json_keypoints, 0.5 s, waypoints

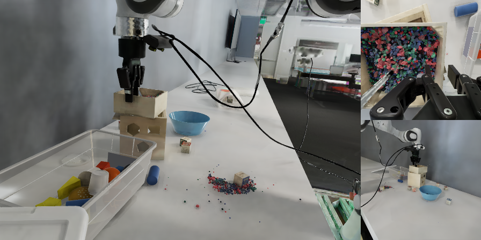R 686 -34 196, -2 0 -100, -3 100 0, 34. Camera 365 625 363, 23 -92 -30, -96 -27 9
{"arm": {"points": [689.1, -34.7, 315.5, 687.3, -61.4, 195.5, 685.4, -7.3, 195.6]}}

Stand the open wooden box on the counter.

{"arm": {"points": [686.8, -32.4, 309.2, 686.2, -43.0, 189.3, 685.5, -23.0, 189.2]}}
